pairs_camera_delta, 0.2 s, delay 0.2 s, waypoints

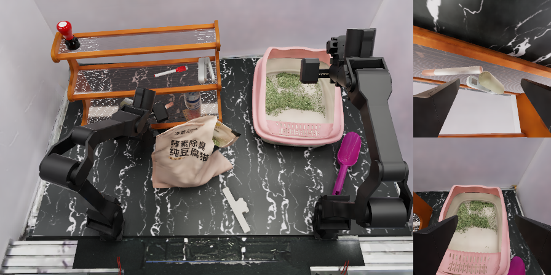R 332 -190 876, 4 -34 94, 100 0 -5, 86. L -228 -64 1098, -19 -14 97, -92 38 -12, 86. Camera 951, -4 -53 -85

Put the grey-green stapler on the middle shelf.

R: position x=+0 y=+0 z=+0 rotation rx=+0.1 ry=+0.0 rz=+0.0 | L: position x=+0 y=-12 z=+8 rotation rx=+0.0 ry=-0.7 rz=+2.4 grip=-1
